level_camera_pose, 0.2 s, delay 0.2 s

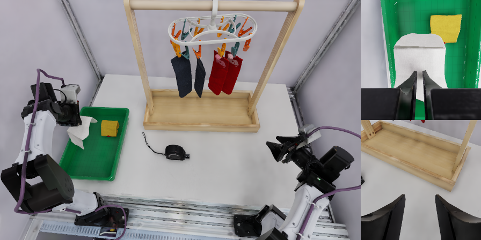R 338 659 349, -46 14 88, 89 1 46, 43. L -430 700 465, 2 81 59, 100 3 -8, 4. Camera 889, -1 83 56, 100 1 0
R585665337454514588589501546043 L392675366502581559600503492004

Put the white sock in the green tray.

R584665337454514588589501546044 L391691374501581559600501496000
